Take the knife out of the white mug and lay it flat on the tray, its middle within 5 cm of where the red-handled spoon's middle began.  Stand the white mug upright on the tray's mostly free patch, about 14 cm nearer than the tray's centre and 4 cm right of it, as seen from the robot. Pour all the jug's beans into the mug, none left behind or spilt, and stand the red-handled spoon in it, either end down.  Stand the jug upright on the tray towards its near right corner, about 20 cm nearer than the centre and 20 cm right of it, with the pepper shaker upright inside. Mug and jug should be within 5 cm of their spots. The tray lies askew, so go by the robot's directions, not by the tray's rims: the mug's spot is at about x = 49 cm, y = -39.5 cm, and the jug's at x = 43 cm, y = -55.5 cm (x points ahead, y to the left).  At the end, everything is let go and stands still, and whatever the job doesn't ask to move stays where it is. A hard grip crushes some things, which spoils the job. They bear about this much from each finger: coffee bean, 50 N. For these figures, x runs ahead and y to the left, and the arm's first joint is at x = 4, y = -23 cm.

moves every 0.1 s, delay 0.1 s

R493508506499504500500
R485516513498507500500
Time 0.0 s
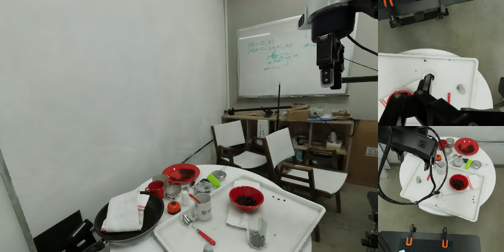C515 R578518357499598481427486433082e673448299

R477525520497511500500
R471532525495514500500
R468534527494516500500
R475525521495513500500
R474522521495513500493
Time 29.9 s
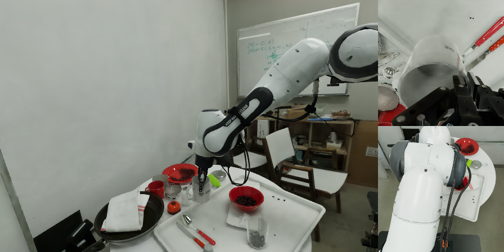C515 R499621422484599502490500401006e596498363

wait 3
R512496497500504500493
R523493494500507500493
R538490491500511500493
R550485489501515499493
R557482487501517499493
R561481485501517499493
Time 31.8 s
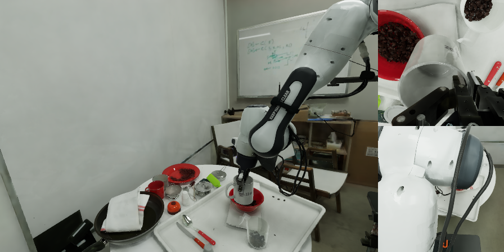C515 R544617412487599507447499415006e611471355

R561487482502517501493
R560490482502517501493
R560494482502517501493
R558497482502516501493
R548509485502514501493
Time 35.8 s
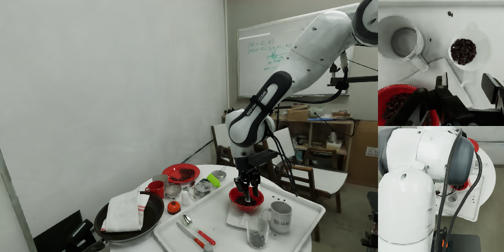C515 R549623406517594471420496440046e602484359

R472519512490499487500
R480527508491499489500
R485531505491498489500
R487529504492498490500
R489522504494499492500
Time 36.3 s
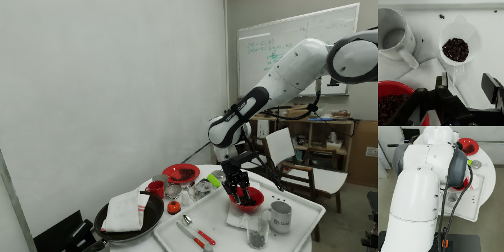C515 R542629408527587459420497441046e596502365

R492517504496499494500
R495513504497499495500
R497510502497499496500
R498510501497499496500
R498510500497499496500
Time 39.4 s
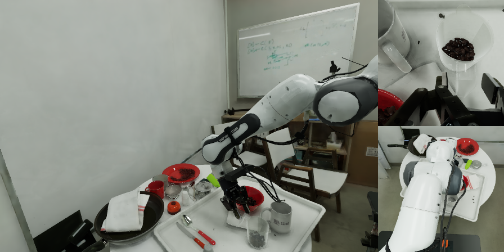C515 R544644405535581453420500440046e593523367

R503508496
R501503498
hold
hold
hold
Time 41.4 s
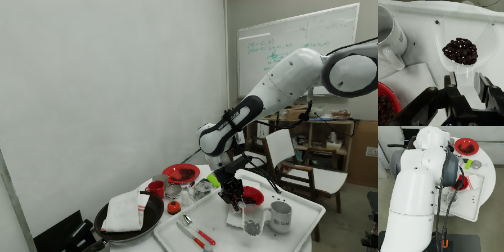C515 R538629400536585461429498430026e592506362

R507503505
R505503506
R503502506
R501501505
R499500503
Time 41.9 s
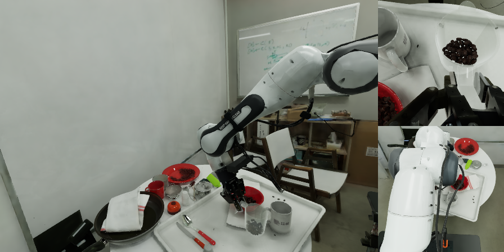C515 R540629400537585463430499428026e592504361

R499500502
R498500501
R498500501
R498500501
R498500501
R498500500
R498501500
R498501499
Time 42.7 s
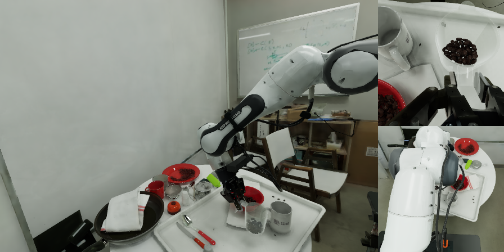C515 R540629401537585463430499428026e592504362

R499501499
hold
hold
hold
hold
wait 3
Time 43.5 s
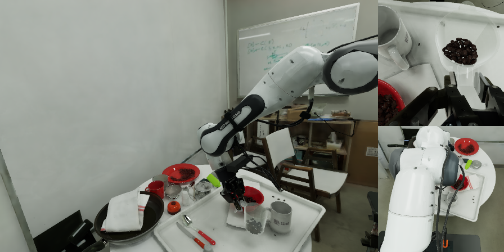C515 R540629401537585463430499428026e592504362

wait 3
R502497499501497502490
R503496499502493504490
R506492498503487509490
R509488496504482513490
R513483493504479515490
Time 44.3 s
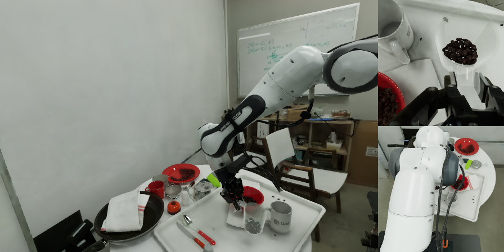C515 R539630403535588468437497422026e593501361

R516479491504478516490
R519477489504478517490
R521477489504477517490
R523477489504477517490
R523477489505477517490
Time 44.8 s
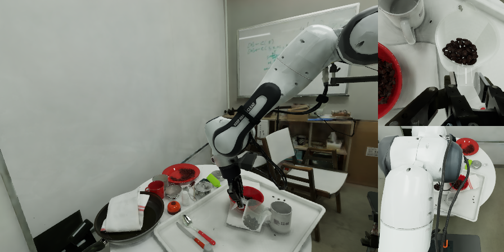C515 R540626402524595481461491408026e598487358

R523477488505477517490
R523478488505477517490
R523478488505477517490
R523478489505477517490
R523478490505477517490
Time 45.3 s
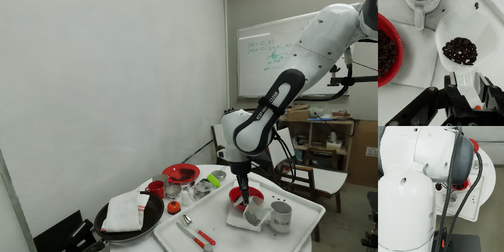C515 R543621401508599490490491401026e607475356

R523478491506477517490
R524479492505477518490
R526480492504478518490
R528481493501480519490
R530483494499481520490
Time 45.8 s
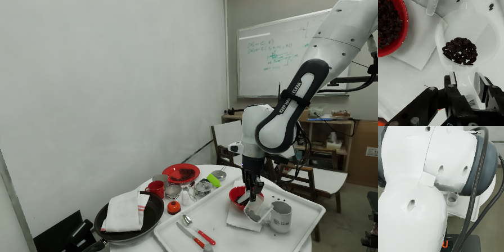C515 R547616399489599493520495402026e620468358

R532486496497482521490
R534489498495483521490
R534492498495484521490
R532495498494485521490
R529499496493485521490
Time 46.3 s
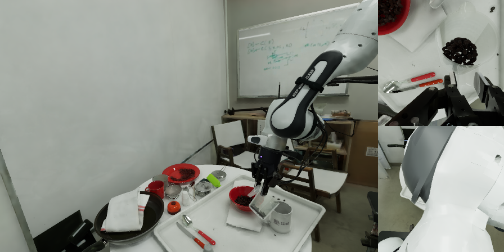C515 R556611400467593481542497409026e641467367

R526501493491484521490
R524501493490486521490
R521501494490488522490
R516500498489492521490
R513500500489494521490
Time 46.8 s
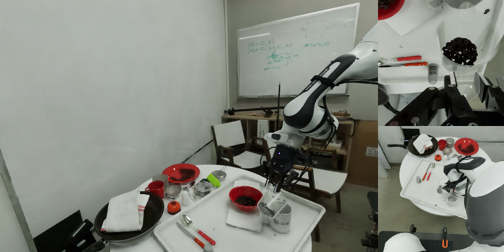C515 R566610400451580465558499419026e663475375

R509501502488497520490
R508501503488499519490
R506501503487500518490
R506500503487500518490
R506500502488500518490
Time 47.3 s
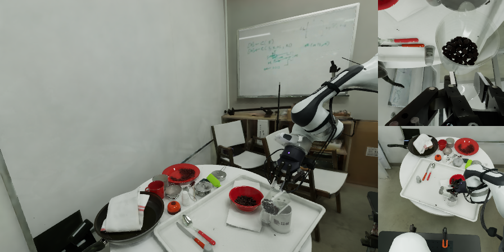C515 R572610403438563453561500420026e679487379

R506501503488501517490
R507503502488501516490
R507504502488501516490
R506505501489501515490
R505505501490501514490
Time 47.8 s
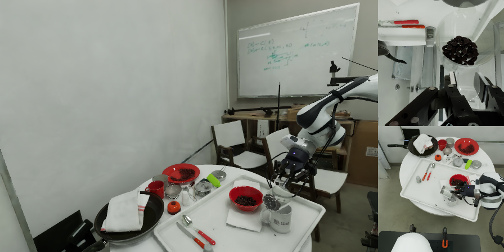C515 R576609407428545446560501420026e688499381

R503505500491501512490
R502505499492500510490
R501504498493500510490
R502504497493500510490
R503504498493501510490
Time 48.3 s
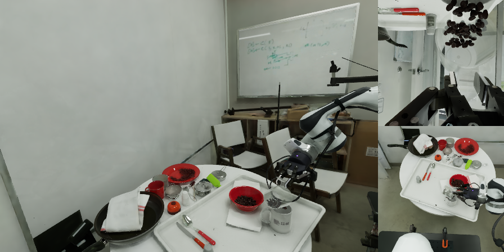C515 R579610409424532443560501420026e692509382

R504505498492501510490
R504505498492501510490
R503505498492501511490
R502505499492501511490
R501504498493501509490
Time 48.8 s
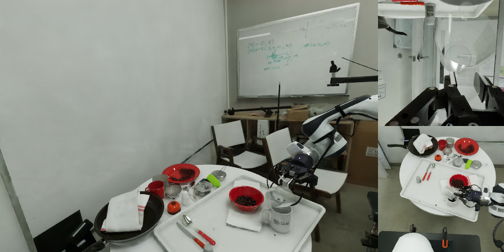C515 R582610411422520441560501420026e694517383

R498504497495501507490
R497502495497501505490
R496501494498501503490
R496500493
R496500492
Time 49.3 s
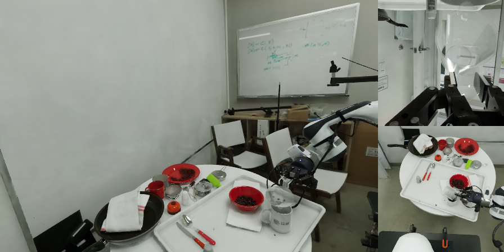C515 R582611412420514441559501419026e694522383

R497501492
R498503492
R499502493
R500501496
hold
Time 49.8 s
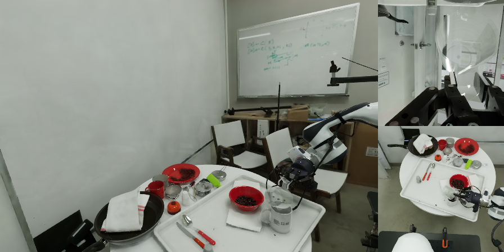C515 R581611410420511442559501419026e693522383

hold
R502499500
hold
hold
hold
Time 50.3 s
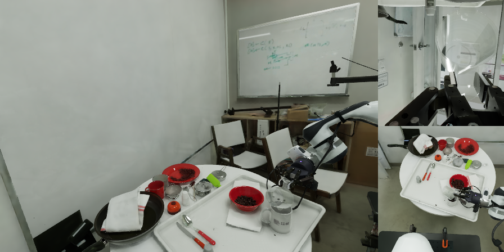C515 R582611410420513441560501420026e693521383

R499502500
R499502501
R498502501
R498502502
R498501501
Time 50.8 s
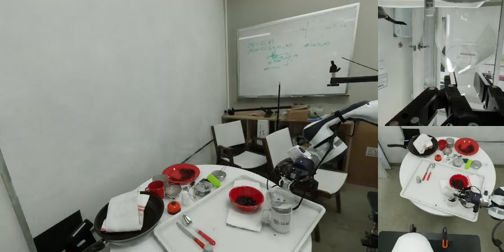C515 R582611410420513441560501420026e693520383

hold
hold
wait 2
R499498500502501497490
R498495500504503494490
R498489499508505488490
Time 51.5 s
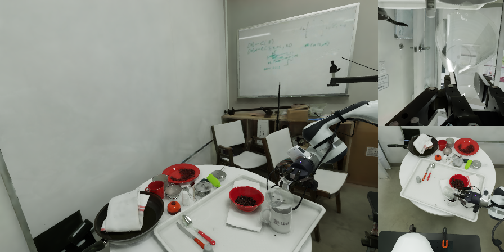C515 R581612410420515443558501419026e693517383

R498482497510506483490
R501477495512507479490
R504474492512508476490
R507477492512509474490
R510479493511509474490
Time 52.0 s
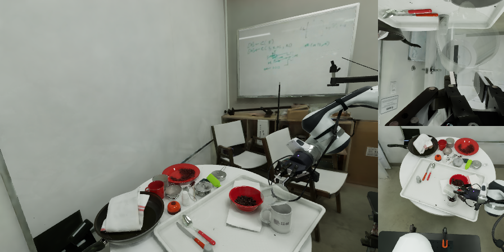C515 R578608412420539455550503413026e691501380

R513484498509510473490
R516487503508511473490
R518491510506512473490
R518494515505512472490
R518496519505512472490
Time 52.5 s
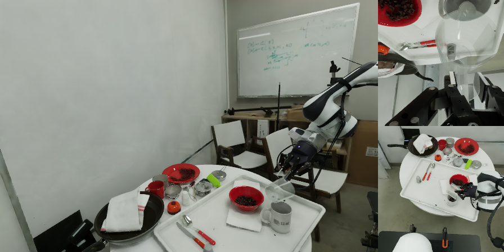C515 R582606414431566471538499407026e683480373

R517498521504513472490
R518499523505513472490
R518499524505514473490
R518498524505514473490
R518498524505513473490
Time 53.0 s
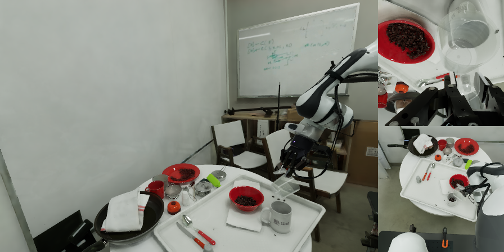C515 R588608423451586485521495402026e666468368

R518498523505513473490
R517498524505513474490
R515499525505514474490
R515502526504514475490
R513509523503514475490
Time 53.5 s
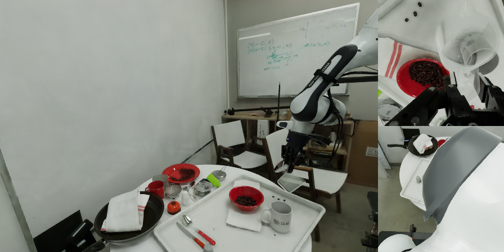C515 R595608431479598496505497400026e648463363

R512516519501514474490
R510526513498514473490
R508535511497513473490
R506546509496513473490
R506555508495513472490
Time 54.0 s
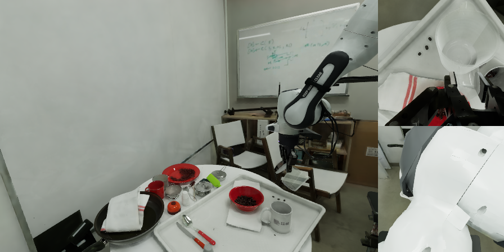C515 R598613435508600498489498401026e634467364

R507559509494513472490
R507561510495513471490
R508560512495512471490
R508556512496511472490
R508546512498509477490
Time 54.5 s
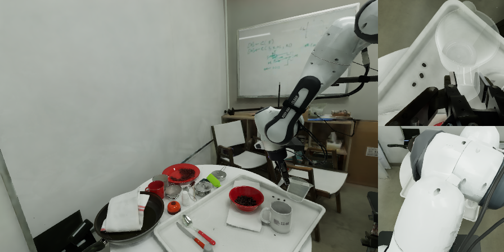C515 R599629435535593486474495404026e620481371

R508541512499507482490
R509535510500505485490
R510531509500505487490
R510527507500504488490
R509522505500503490490
